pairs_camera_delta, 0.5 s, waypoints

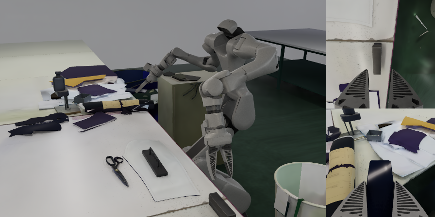R -185 -144 2499, -69 63 35, 16 -34 93, 74. L 225 254 1280, 12 99 -2, 94 -11 32, 63. Camera 833, 0 -94 -34

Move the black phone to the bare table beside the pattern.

R: position x=-4 y=-6 z=-5 rotation rx=+0.0 ry=-0.6 rz=+0.0 grip=-11 | L: position x=+0 y=+0 z=+0 grip=+2
